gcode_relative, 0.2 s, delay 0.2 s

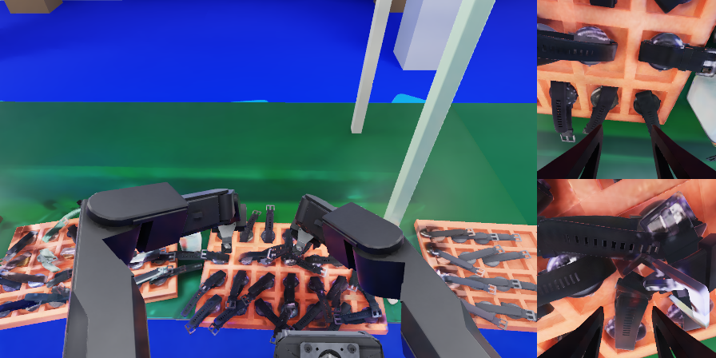R 582 -48 43, 3 3 -100, 43 90 4, 44. L 580 177 113, 23 -1 -97, -7 100 -3, 45. Camera -8 48 917, 70 2 -71, 2 -100 -1

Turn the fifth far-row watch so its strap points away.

T1 G91 G1 X0.0 Y0.0 Z0.0 A0.0 B0.0 C0.0 S45.4
T2 G91 G1 X0.0 Y0.0 Z0.0 A0.0 B0.0 C0.0 S45.8
